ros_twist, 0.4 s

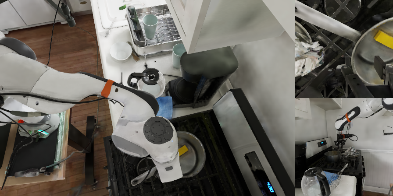R 621 -327 189, 15 -13 -98, 60 80 -2, 44. Camera 536 -408 958, 4 44 -90, 99 -10 0

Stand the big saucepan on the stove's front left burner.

twist: {linear: {x: 0.005, y: -0.027, z: -0.008}, angular: {x: -0.01, y: 0.01, z: -0.01}}
gripper: {position: 0.044}
